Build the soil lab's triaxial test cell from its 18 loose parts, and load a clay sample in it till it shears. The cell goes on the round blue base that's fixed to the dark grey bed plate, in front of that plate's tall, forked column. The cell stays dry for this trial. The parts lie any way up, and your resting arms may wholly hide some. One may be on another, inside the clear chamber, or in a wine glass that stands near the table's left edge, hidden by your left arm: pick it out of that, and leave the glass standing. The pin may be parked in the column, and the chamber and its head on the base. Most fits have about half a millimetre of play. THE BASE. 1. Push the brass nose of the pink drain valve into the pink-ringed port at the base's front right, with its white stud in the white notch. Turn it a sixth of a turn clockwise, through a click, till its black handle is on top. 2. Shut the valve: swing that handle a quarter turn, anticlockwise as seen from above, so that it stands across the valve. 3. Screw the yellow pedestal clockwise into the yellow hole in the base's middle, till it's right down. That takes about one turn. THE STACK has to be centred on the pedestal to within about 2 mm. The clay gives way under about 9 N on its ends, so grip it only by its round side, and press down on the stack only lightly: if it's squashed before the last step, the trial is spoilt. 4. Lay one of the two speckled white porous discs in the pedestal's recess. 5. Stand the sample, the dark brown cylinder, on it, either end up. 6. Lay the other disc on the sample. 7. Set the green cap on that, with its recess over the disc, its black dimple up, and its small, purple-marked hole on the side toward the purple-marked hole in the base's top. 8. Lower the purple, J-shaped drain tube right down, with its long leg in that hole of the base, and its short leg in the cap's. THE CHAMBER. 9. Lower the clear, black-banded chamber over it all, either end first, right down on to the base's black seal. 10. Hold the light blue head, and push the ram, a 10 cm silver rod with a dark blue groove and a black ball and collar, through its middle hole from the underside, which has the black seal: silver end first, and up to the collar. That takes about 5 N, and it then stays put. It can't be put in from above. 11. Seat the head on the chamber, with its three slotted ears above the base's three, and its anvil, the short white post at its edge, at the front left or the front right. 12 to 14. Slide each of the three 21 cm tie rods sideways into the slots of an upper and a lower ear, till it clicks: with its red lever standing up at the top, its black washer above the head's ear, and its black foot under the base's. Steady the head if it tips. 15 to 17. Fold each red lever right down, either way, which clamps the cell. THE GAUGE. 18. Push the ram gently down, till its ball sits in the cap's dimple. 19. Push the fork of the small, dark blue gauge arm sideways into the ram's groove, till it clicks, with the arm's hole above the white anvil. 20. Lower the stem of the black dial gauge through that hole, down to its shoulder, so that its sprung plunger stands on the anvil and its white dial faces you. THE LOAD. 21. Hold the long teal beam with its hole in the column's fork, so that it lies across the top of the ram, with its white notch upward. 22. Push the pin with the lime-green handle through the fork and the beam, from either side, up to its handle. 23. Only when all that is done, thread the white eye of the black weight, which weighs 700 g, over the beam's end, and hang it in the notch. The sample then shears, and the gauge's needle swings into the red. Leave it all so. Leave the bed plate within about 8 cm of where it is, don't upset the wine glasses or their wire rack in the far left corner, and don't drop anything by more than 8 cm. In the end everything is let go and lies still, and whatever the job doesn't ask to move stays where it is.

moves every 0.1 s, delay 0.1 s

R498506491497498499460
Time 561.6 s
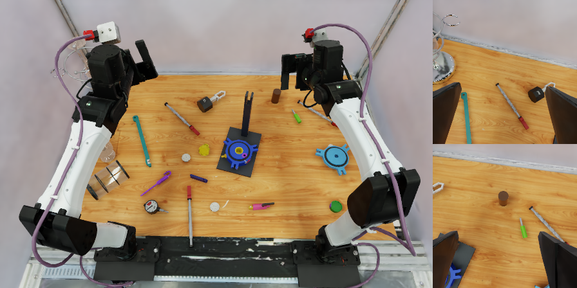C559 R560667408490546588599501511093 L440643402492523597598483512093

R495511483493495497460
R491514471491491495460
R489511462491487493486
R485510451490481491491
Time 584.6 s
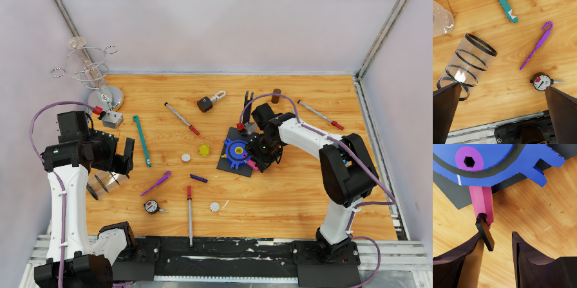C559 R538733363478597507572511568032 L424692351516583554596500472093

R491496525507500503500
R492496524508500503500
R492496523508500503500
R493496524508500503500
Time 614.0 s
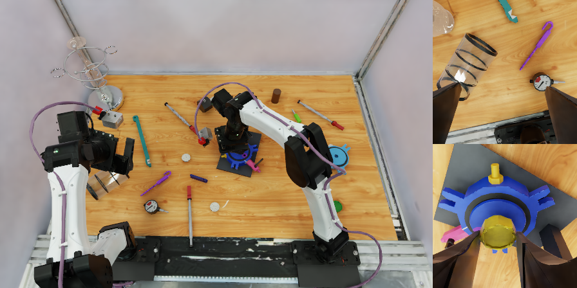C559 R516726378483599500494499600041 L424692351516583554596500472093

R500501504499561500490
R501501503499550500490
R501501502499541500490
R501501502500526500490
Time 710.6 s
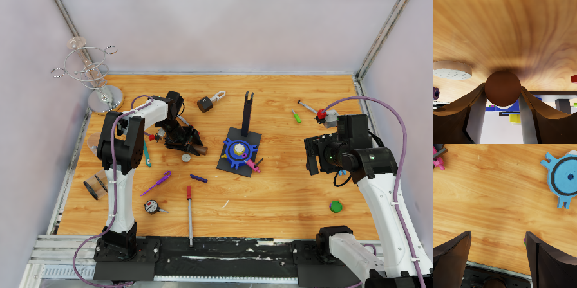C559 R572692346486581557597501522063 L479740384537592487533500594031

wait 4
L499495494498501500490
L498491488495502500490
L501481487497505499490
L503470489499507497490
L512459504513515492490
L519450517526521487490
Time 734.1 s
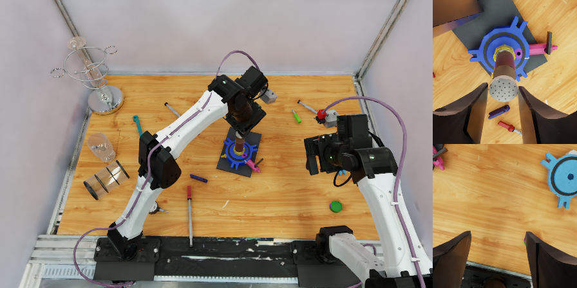C559 R572692346486581557597501522063 L520702381531592524562500421031

L503516500
L502518498
L501518497
L499513496499501502490
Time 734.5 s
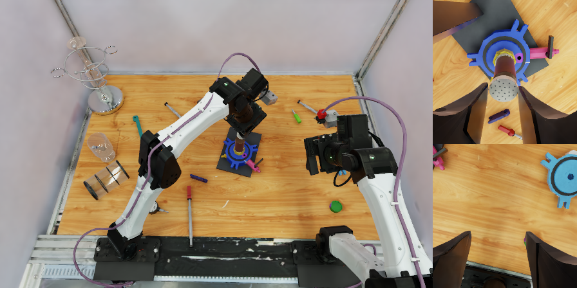C559 R572692346486581557597501522063 L520706381530593523562500421031

L498510495499501502490
L498507495
L499505495
L499502496
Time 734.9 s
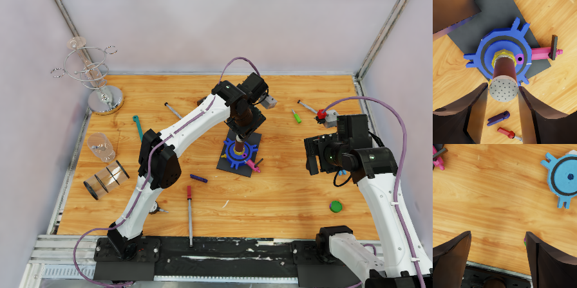C559 R572692346486581557597501522063 L520709381528593522562500421031

L499501496
L499500496
L499499495
L499500495
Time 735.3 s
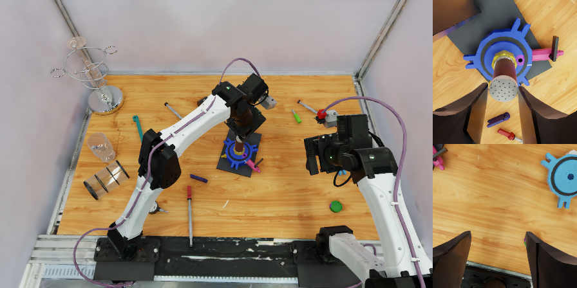C559 R572692346486581557597501522063 L520710381529593522562500421031

L499499495
L499500495
L499499496
L499499496
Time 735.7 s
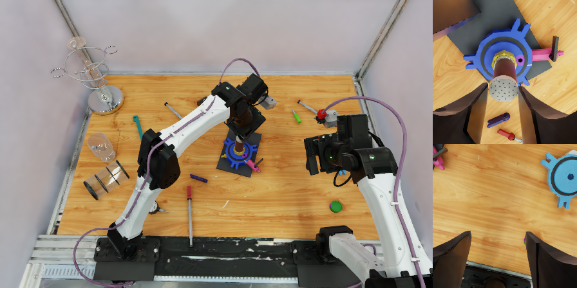C559 R572692346486581557597501522063 L520710381529593523562500421031

L498499497
L498500497
L498500497
L498500497
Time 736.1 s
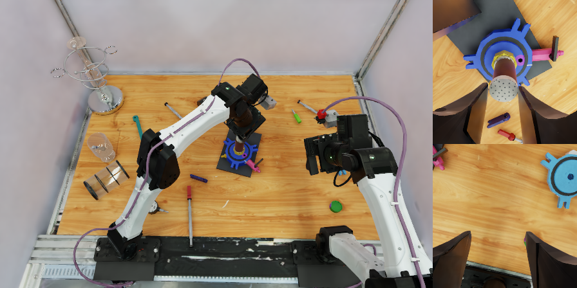C559 R572692346486581557597501522063 L520710381529593523562500421031

L498500498
L498500498
L498500498
L498500498
L499500498
L499500498
L498500498
L499500498
L499499498
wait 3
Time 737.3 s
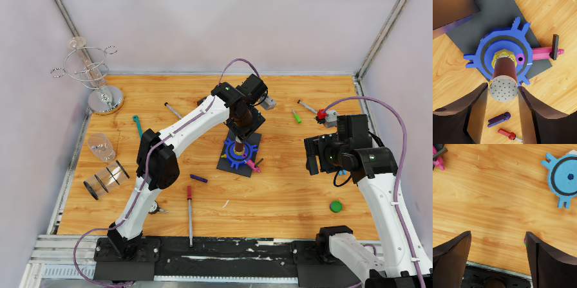C559 R572692346486581557597501522063 L519710380529593522561500421031

hold
hold
hold
L502500501
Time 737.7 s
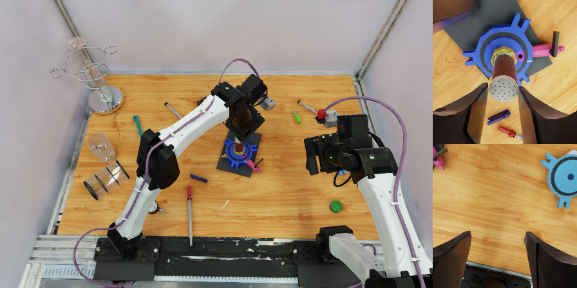C559 R572692346486581557597501522063 L519709380528594521561500421031

L502500502
L502500502
L501500503
L499500504
L499500503
L499500504
L500500504
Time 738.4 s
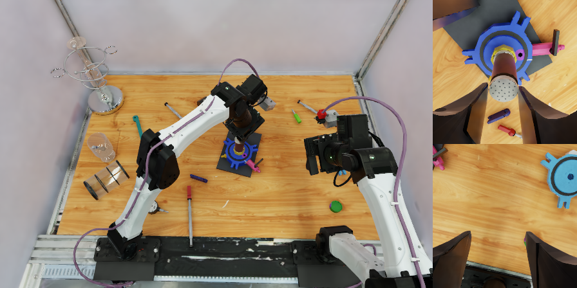C559 R572692346486581557597501522063 L519710379527594521561500421031

L500500505
L500500505
L500500505
L500500504
L501499503
L501499503
L501499502
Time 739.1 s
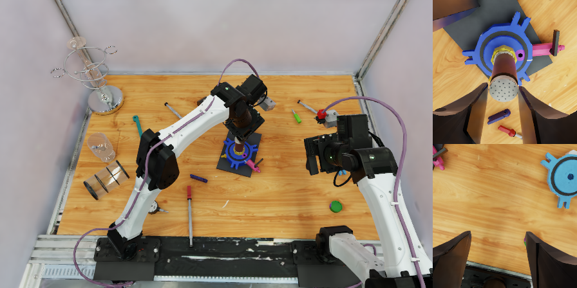C559 R572692346486581557597501522063 L519710380528594521561500421031

L501500502
L501499502
L501499502
L501500502
hold
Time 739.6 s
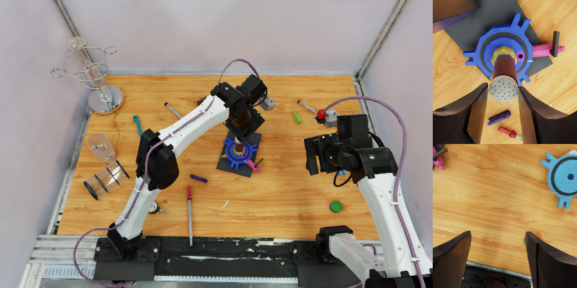C559 R572692346486581557597501522063 L519710380528593522561500421031

hold
hold
hold
hold
L500500501
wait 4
L500499501
L501499502
hold
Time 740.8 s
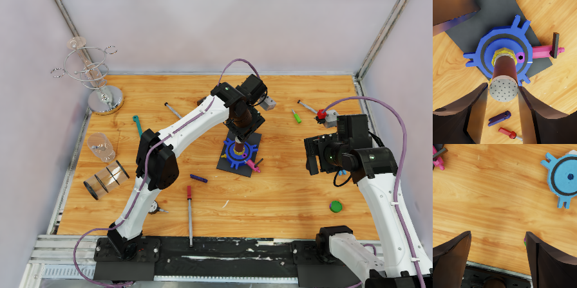C559 R572692346486581557597501522063 L519709380529593523561500421031

L500502501
L498506499
L498508499
L498507499
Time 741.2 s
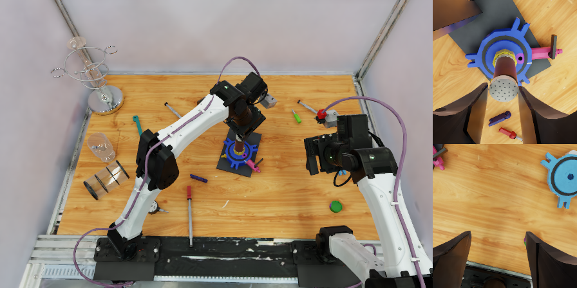C559 R572692346486581557597501522063 L520708381530593523561500421031

L499507500
L499505500
hold
hold
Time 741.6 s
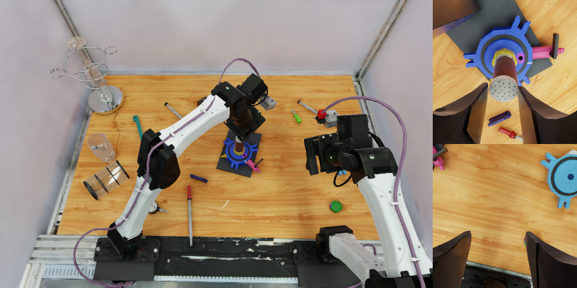C559 R572692346486581557597501522063 L519710380528593522561500421031

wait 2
L500499500501500499514
L500499500501500499512
L500499500501500499511
L501497500
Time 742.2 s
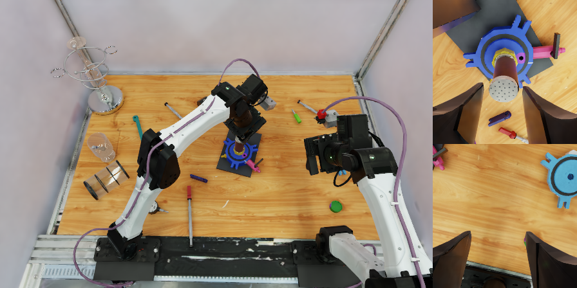C559 R572692346486581557597501522063 L519711380528594521561500421042

L501495501
L501495501
L501495500
L500493500
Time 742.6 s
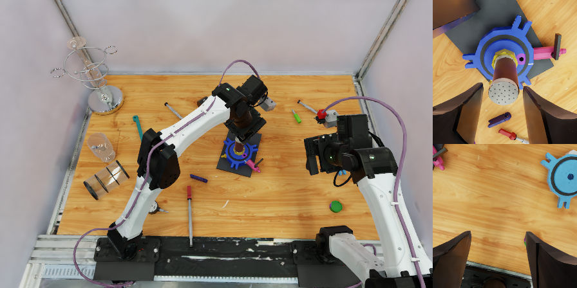C559 R572692346486581557597501522063 L519712380528594521561500421042

L500492500
L500492500
L500494500
hold
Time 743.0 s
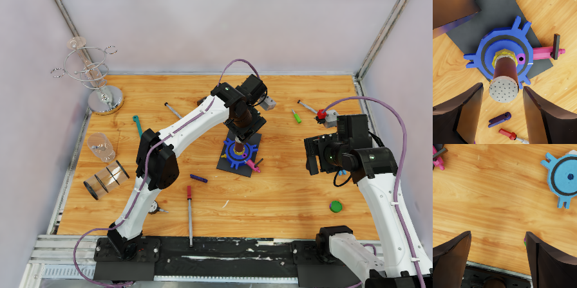C559 R572692346486581557597501522063 L519709380529593523561500421042

hold
L500503500
L500503500
L500503500
L500503500
L500503500
L500502500
L500502500
L500502500
L500502500
L500502500
L500502500
hold
L500502500
hold
L500502500
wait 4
R505505493495499496500 L494500494498500502500
R510510486491498492500 L488498488496501503500
R516514482486496488500 L484489485497501502500
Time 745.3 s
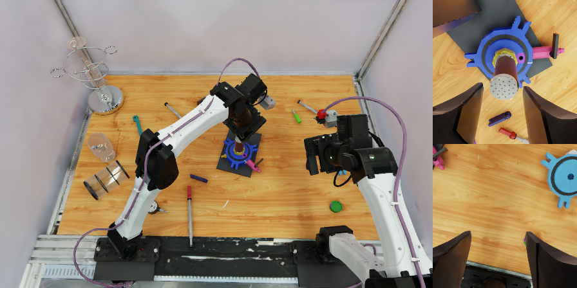C559 R572693345487582555597500523063 L519709380528593522561500421042

R521516481483495485500 L482480484499501500500
R524518480479491483500 L477470484502500496500
R526518480476488481500 L473458485506498491500
R528520480474485482500 L462458484507494489500
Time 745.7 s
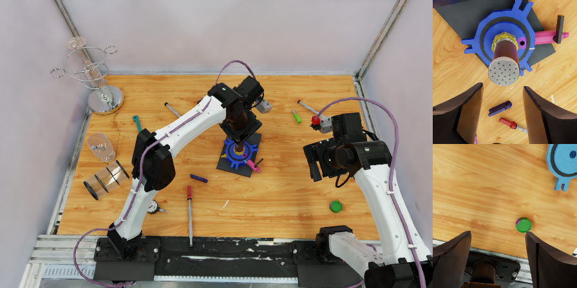C559 R576699341495592538595492530063 L512708375525595519561500421042

R531523479472484483500 L455464486508491488500
R532527488475483485500 L447476487507487490500
R532530498479482487500 L443485488507484491500
R532537497481483490500 L442489488507482491500
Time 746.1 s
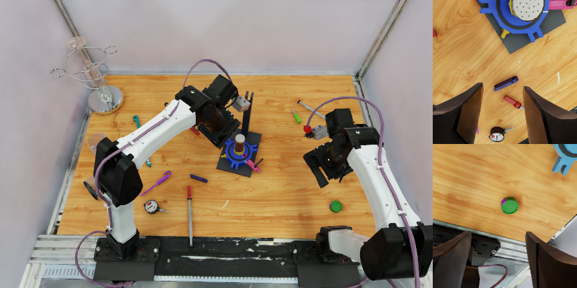C559 R584706338504599515589489545063 L494700370529592527568500427042

R532544492482485493500 L441490488507481491500
R529547487485489495500 L442489488508480491500
R525545487488491497500 L442489488509481492500
R517538489493494499500 L442494482506483494500
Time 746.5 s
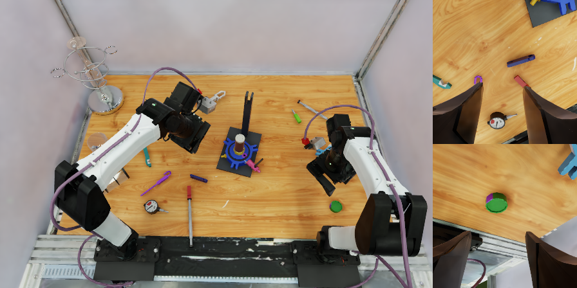C559 R592720335508600499583494555063 L473698366528589536581499441042

R511533491496497501500 L441497476504485495500
R505522486495499501500 L441500472502486496500
R502515481492500502500 L441503468500488497500
R500509482492500502500 L443503468500491498500
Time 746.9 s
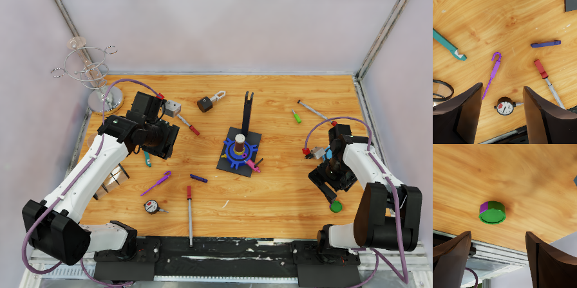C559 R594728333508600496583496556063 L453695360523586545590499457042

R500506484492500502500 L445503470501493498500
R500504487494500501500 L452502473501496498500
R500503488494500501500 L457502475501499498500
R500503488495500501500 L468501479501502498500
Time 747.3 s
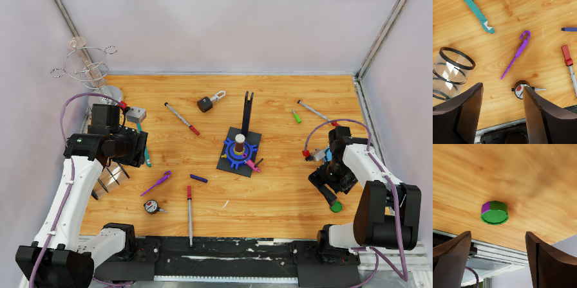C559 R594728332508600495583497556063 L433693354517584551596499470042

R499503488495500501500 L476503481500504497500
R499503490495500501500 L483502489501503499500
R500502492496500501500 L486500497503501500500
R500500494497500501500 L494499501504501501500
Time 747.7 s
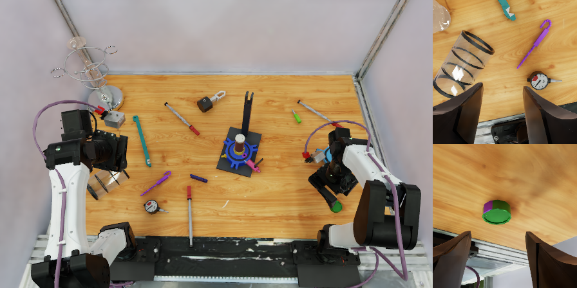C559 R594729331507599492583498556063 L424693351514584552596500474042

R500499496 L500499502503502500500
R499499497 L503499502503502499500
R499499499 L504499502503502499500
L504499502503502499500
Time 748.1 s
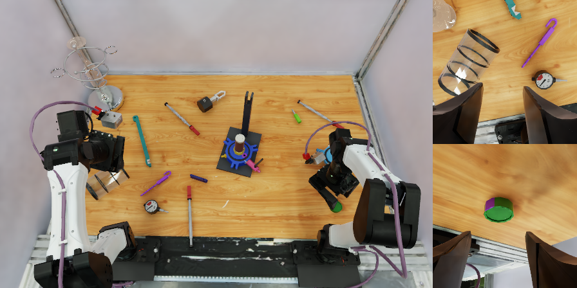C559 R595729329507599490583500556063 L423693351514584552596501474042

L504499502503502499500
L504500502503502499500
L503501501
L503502501
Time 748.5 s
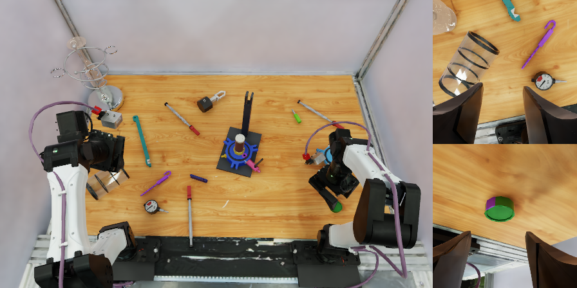C559 R595729329507599490583500556063 L423692351515582555596501473042

L502503500
L501502501
hold
hold
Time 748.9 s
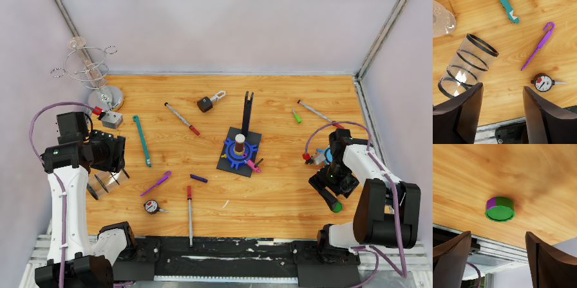C559 R594729329507599490583500556063 L423692351515582555596501472042

hold
R501507505502496499500
R502514510505492499500
R502520509505490499500
R503522507504489499500
R503521506503490499500
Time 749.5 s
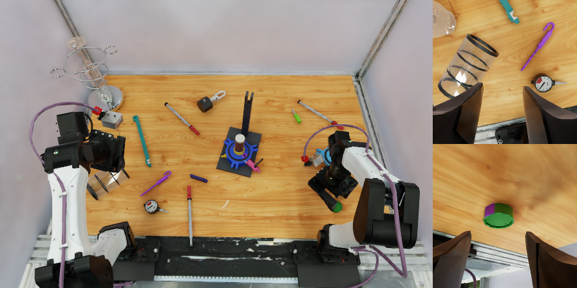C559 R595733329507599492579500561063 L423692351515582555596501472042

R502520505502490499500
R501518501500493499500
R500515497499495499500
R500510498499496499500
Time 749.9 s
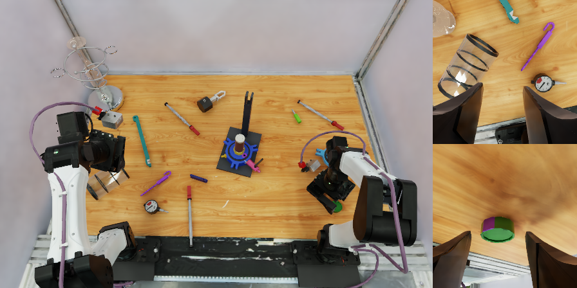C559 R595738328507599492576500566063 L423692351515582555596501472042

R500506500500497499500
R501504502
R501504502
R500504502
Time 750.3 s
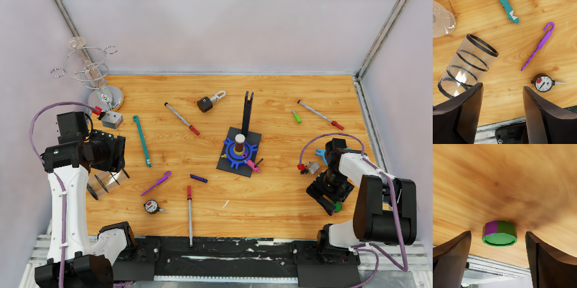C559 R595739328507599492575500566063 L423692351515582555596501472042

R500503501
R500503501
R501502501
hold
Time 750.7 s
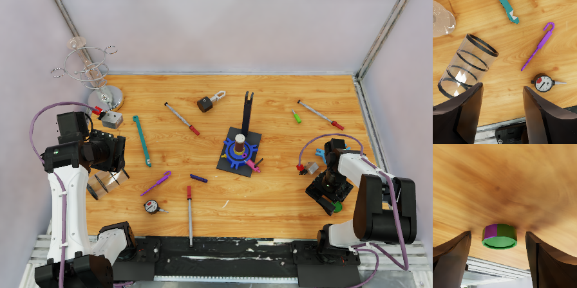C559 R595739328507599492574500567063 L423692351515582555596501472042

hold
hold
hold
hold
R500499499500500499460
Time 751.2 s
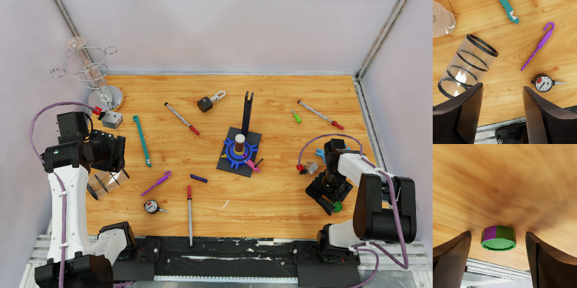C559 R595740329507599492574500567063 L423692351515582555596501472042

R500499499499500499460
R501499499499500499460
R501499499500501500464
R501499500500501500463
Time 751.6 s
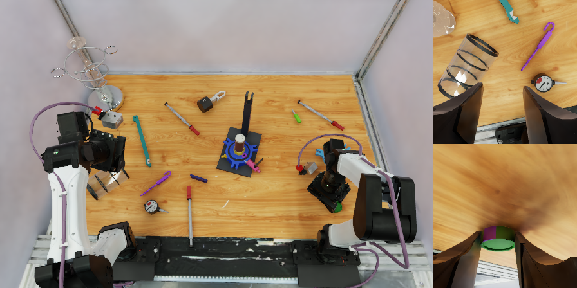C559 R595740329507599492573500568038 L423692351515582555596501472042

R501499500500501500463
hold
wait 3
R497495493497501501490 L499500499500499500514
R495490485494501502490 L500500499500499500514
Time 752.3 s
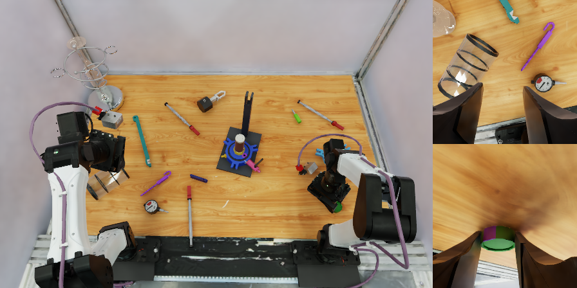C559 R595740328507599492573500568038 L423692351515582555596501472045

R492481486495502504490 L500500499500500500511
R489472490498504506490
R483461500508506508490
R478455507515508510490
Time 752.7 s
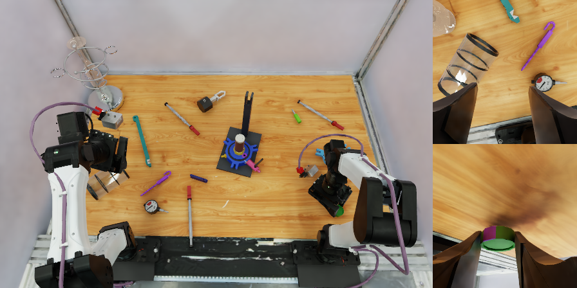C559 R594734325506599488574504567038 L423693351515582555596501472055

R469454510522509515490
R463454512527510518490
R458454521533508523490 L507495504503499495500
R455452532538506525490 L514491509506499491500
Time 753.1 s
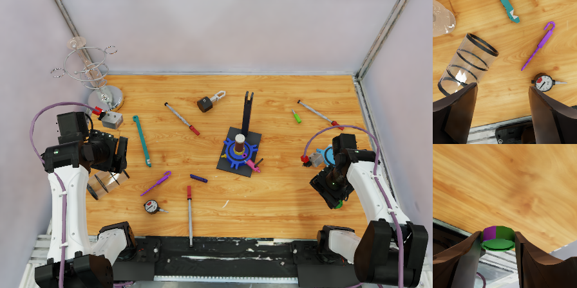C559 R587721328495599514579495560038 L423693351515582555596501472055

R454450534538504528490 L524486508508497486500
R454448533537502530490 L532482508510496481500
R452446530535498532490 L542477505511495475500
R451444528534495533490 L548474504511494471500
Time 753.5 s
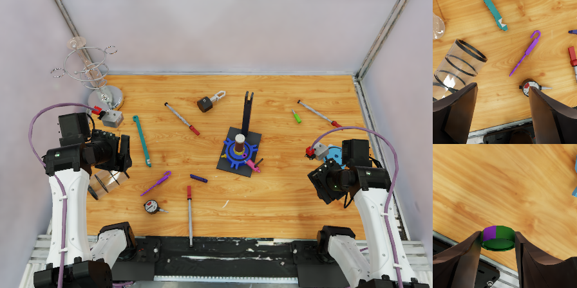C559 R576710333476586546583494556038 L430690351523577560596490476055

R451441526533492533490 L553471503509495466500
R451439524532490534490 L557469502507497463500
R451438522531486533490 L557468502504498461500
R450439519529484533490 L558467501502500461500
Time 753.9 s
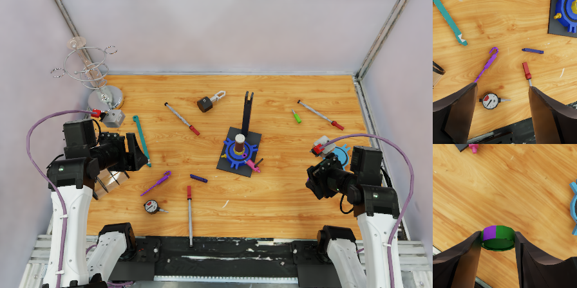C559 R565696337453560565581500558038 L445684350542564565590463478055

R451442516527481531490 L558466500499502461500
R453443513526480530490 L557464500498504461500
R455444511524480527490 L556464500496505461500
R456444509523479525490 L555463500494507462500
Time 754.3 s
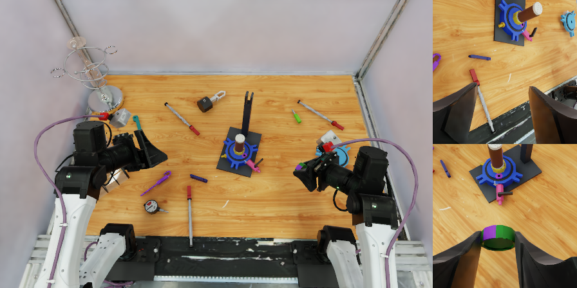C559 R554685341433532567573509568038 L461678348562549561572434479055

R459445508522479521490 L555462500493508464500
R462446507521481519490 L555460500492509465500
R465449512519485517490 L554462503491508468500
R467452515517489516490 L552464506490507470500
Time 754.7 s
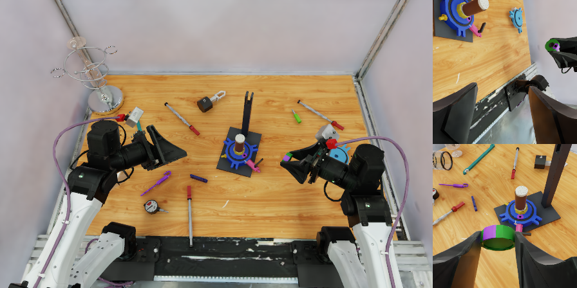C559 R543675343419510558559511580038 L477671346580533550547414482055

R467455516515491514490 L551466509489506472500
R468456515513494512490 L551467511490505474500
R471464512509496507490 L553468511491504477500
R475468510506498504490 L554465509494503480500
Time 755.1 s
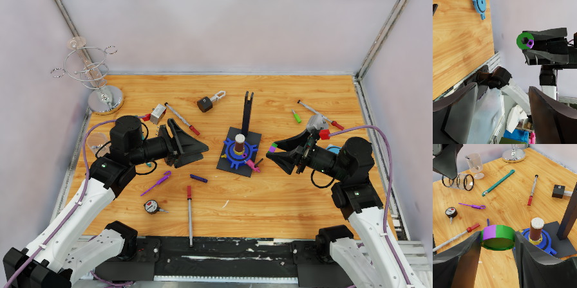C559 R532670346412501548548514587038 L494668347589523538527404495055

R481466505508498503490 L553468509496501484500
R485466500509497503490 L551468511499500487500
R492473499508498503490 L544465513503498490500
R496475499508499503490 L538465513506497491500
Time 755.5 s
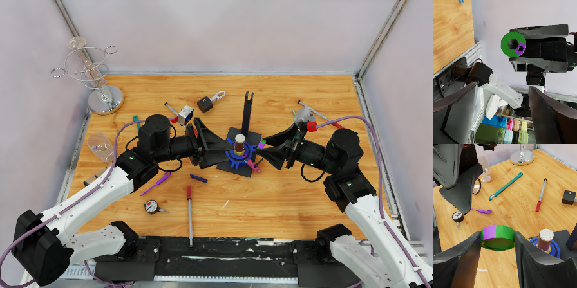C559 R526667347411502545545514588038 L510667346593521530521402504055

R499477501508500503490 L527474508505499494500
R499479501507500503490 L520483503504501497500
R499480500507499503490 L511485503503501497500
R499480500507499503490 L507483504504500497500
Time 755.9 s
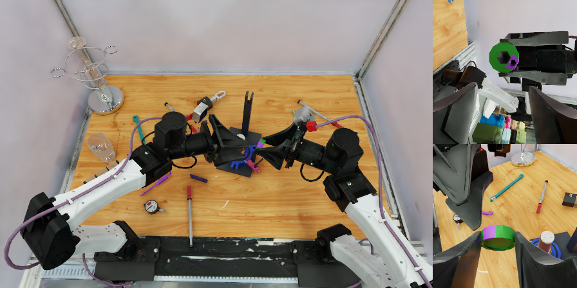C559 R526666347411501545545514588038 L517667346594521529520402504055

R499481500507499503490 L504482504504500496500
R499485500506499502490 L503482504504499496500
R499490500504499502490 L503483504504500497500
R499495500 L503483504504499497500
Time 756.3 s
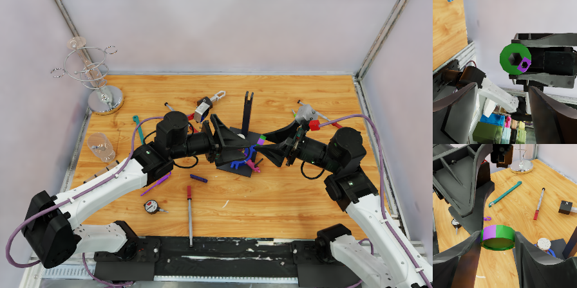C559 R526662348411497545545510589038 L517666346594520529520402503055

L503485503504499497500
L502491502503499498500
R500502499 L501496501
R500503499 L501497501
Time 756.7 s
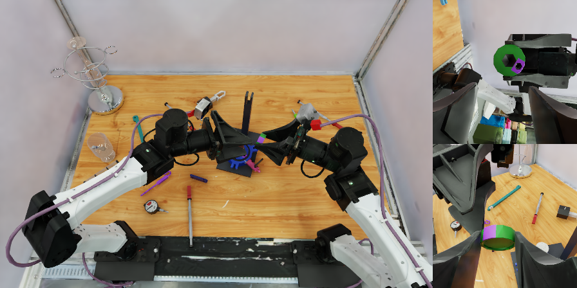C559 R526661348411496545545509589038 L518663347594518530518402501055

R500503499 L501498501
R500503499 L501498501
R500503499
R500502499
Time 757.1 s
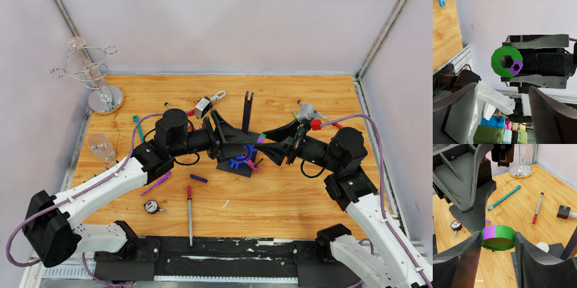C559 R526661348411496545544509589038 L518662347594517530517402500055

R500503499
R500502499
R500502499
R500502500
R500502500
R500502500
R500502500
R500502500
R500502500
R500502500
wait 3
L508499504500500499500
L516497509501499498500
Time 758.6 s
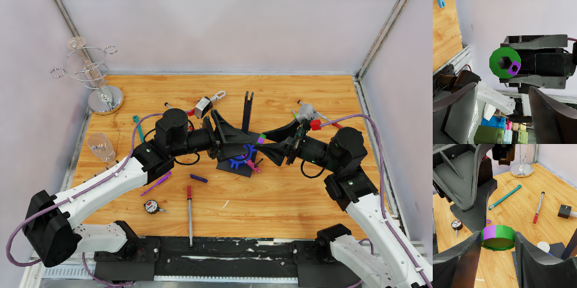C559 R526661348411496545544510589038 L518662347594516530517402500055

L522499511
L524500510500499498500
L519500508499500499500
L515499506
